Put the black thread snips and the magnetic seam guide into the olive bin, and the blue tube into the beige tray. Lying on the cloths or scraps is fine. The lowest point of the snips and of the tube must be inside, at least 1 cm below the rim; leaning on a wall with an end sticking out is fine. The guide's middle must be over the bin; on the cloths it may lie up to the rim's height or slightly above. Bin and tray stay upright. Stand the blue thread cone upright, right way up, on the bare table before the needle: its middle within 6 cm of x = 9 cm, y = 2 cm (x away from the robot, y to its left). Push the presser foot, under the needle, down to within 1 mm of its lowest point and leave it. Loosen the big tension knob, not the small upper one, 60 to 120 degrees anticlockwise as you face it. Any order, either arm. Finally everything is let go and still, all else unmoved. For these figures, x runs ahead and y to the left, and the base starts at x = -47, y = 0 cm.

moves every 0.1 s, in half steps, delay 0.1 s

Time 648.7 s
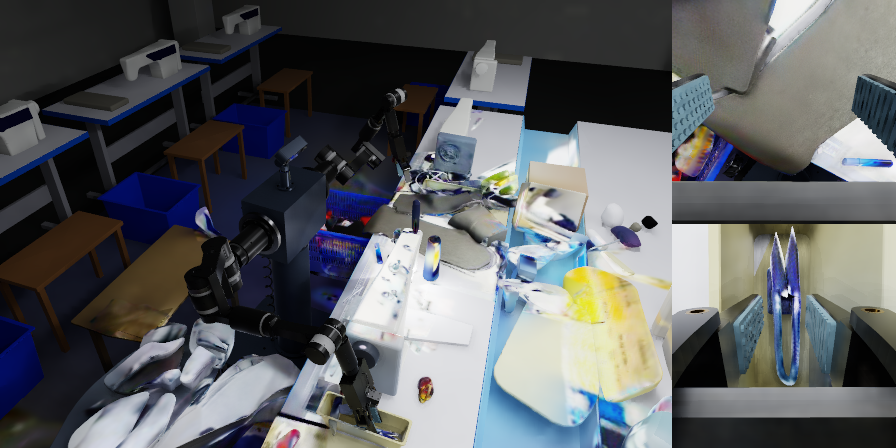C534 R521810459531594488463500407030 L573772732526595486521480404086 E500539

hold
R500470500
R498440501
R498428501
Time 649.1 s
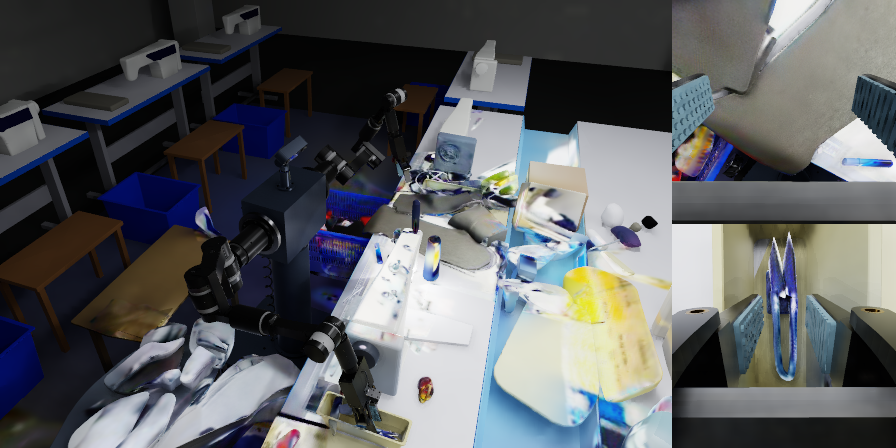C534 R521804459531594488463501407030 L573772732526595486521480404086 E500539

R496428502
R491426505
R484424508
R474424511
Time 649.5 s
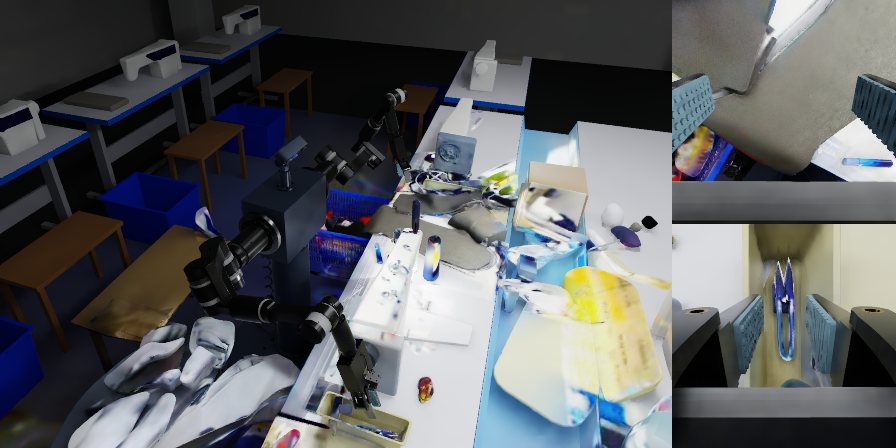C534 R519789460531594488463501407030 L573772732526595486521480404086 E500539

R466424513
R479458507
R496490500
R500500500
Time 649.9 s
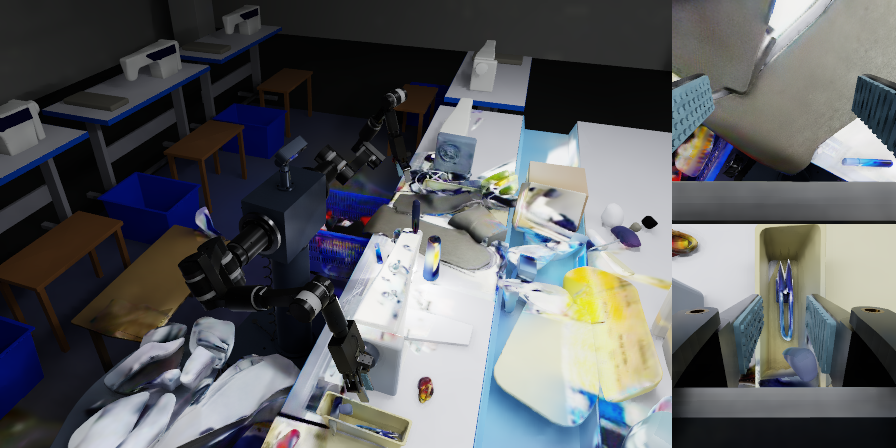C534 R515779462532594488463501407030 L573772732526595486520480404086 E500539

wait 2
L500500500489460506460
L500500500479422511460
L500500500477416512461
L500500500477416512481
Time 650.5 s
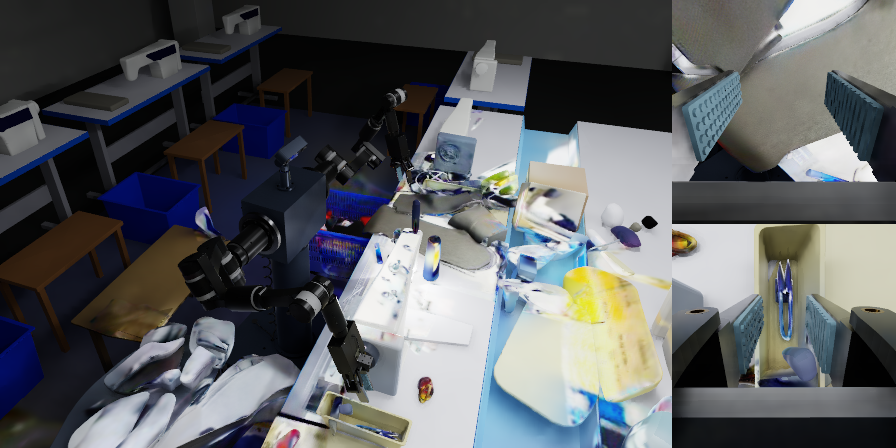C534 R515779462532594488463500407030 L573772732526595486564472429037 E500539

L500500500477416512500
L500500500477416512505
L500500500488456506500
L500500500498494501500
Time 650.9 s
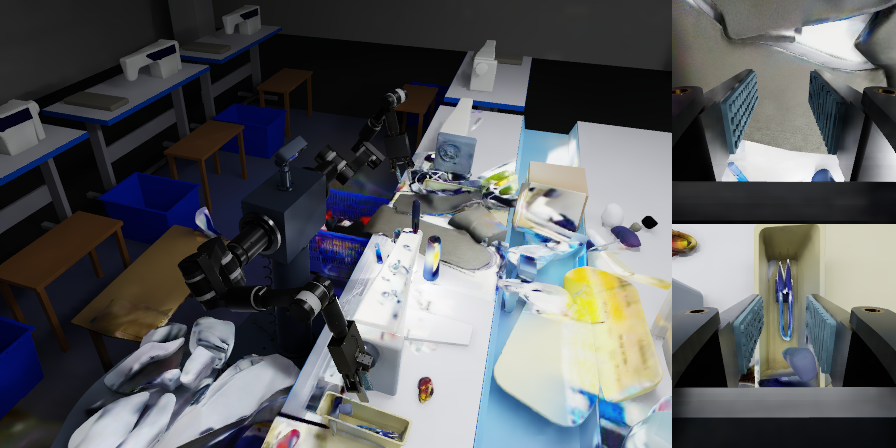C534 R515779462532594488463500407030 L573772732526595486593471476035 E500539

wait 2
L502500495
L504500478501496502500
L505500457504492503500
L505502435505492504500
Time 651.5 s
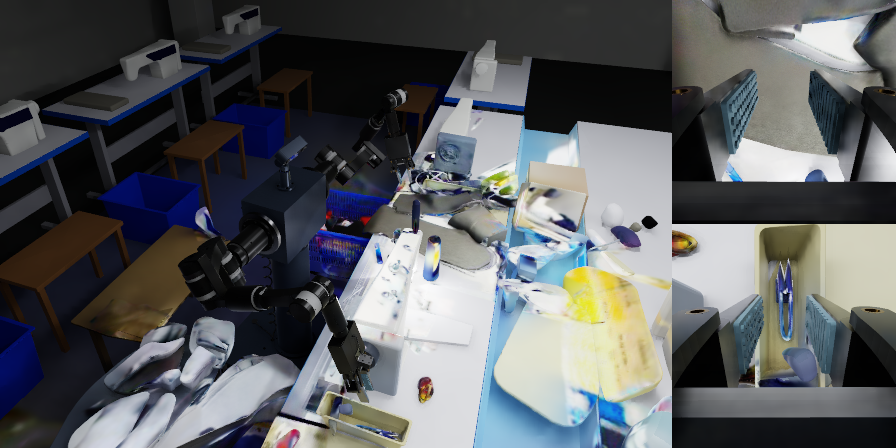C534 R515779462532594488463500407030 L573772727526596488594472479035 E500539

L502508413505492504500
L493518395504490507500
L481530379505490509500
L466544369506490511500
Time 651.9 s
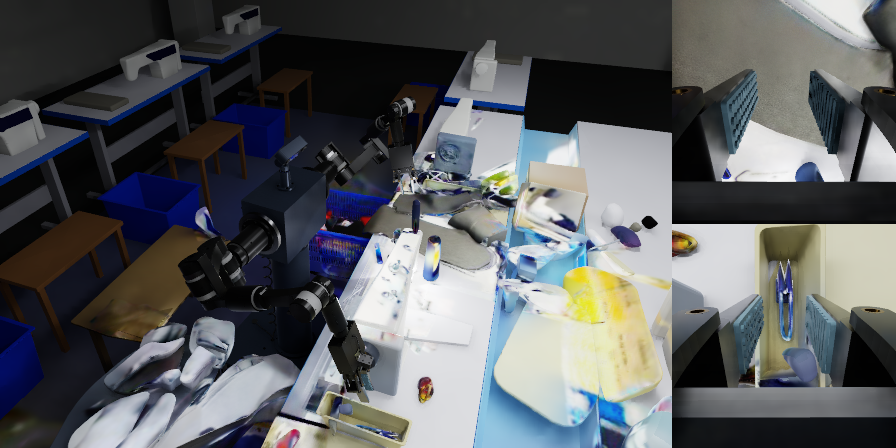C534 R515779462532594488463500407030 L572775705522597492597477488035 E500539

L449554366505490513500
L433564370506490515500
L420570379506490515500
L410570391504492516500
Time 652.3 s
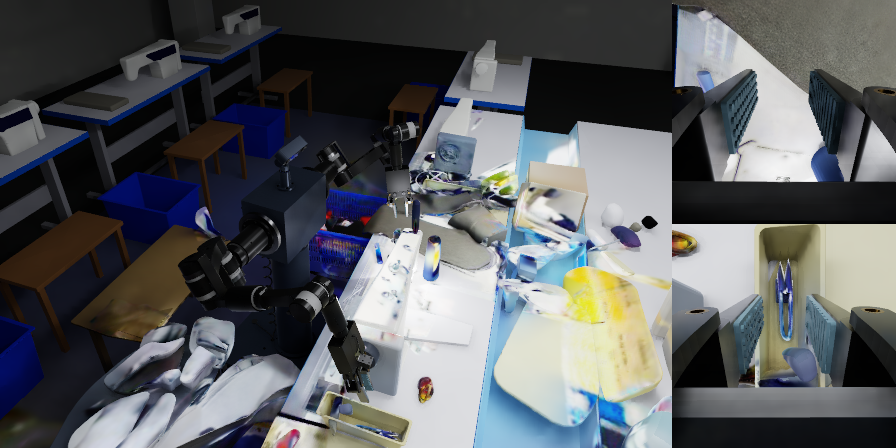C534 R515779462532594488463500407030 L559788677512599497599488498035 E500539

L410564409504492516500
L419554430505492513500
L436542450505496509500
L461524473503498505500
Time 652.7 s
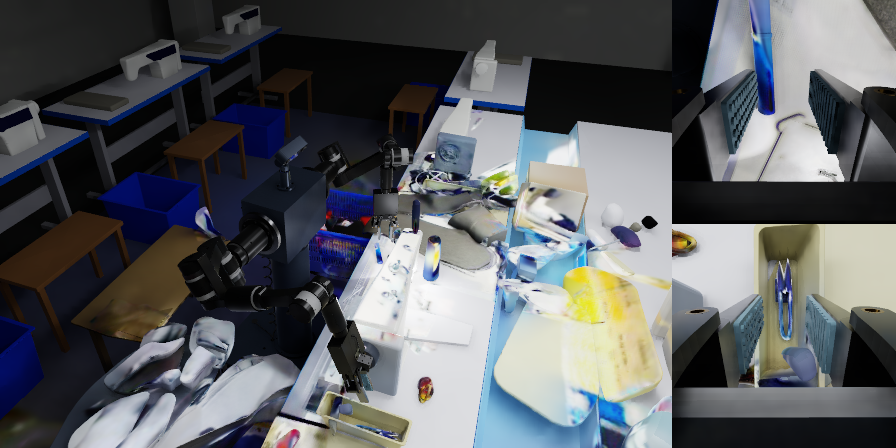C534 R514779462532594488463500407030 L542800661502600500600498504035 E500539

L484510490
L496502497
hold
hold
